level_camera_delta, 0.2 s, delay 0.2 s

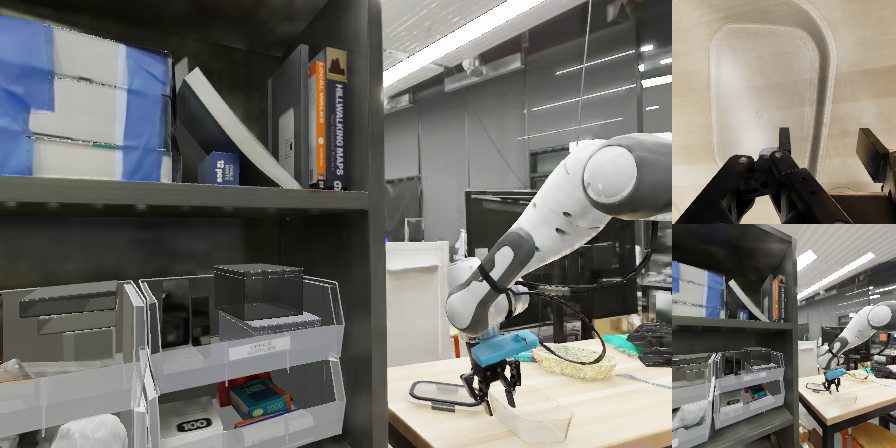R 373 402 911, 26 96 2, -96 26 -13, 54. Camera 449, 0 -2 100, 100 1 0

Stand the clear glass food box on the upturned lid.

R504502498502502499501
